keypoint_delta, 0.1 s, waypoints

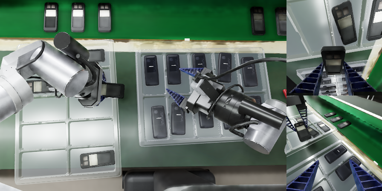R 139 744 189, -72 46 52, 55 -6 83, 73. L -80 773 164, 20 98 6, 5 -7 100, 47. Camera 862, 6 98 19, 100 -6 0

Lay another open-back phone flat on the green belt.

R495503502496497493499496502 L521496512497502488491502511
